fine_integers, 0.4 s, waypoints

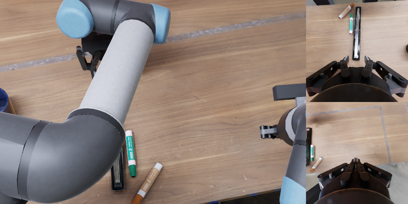R 365 -271 191, 30 -4 -95, -12 -99 1, 1. L 646 66 79, -38 2 -93, 7 100 -1, 54. Camera 33 77 1138, 43 -9 -90, -20 -98 0
36482,-27123,19089,30739,-1875,4791,99,64590,6584,7891,-973,-27530,-94,5423

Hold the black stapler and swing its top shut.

36482,-27123,19089,30737,-1875,4797,2,63275,6322,2310,-1819,-31364,-41,5409
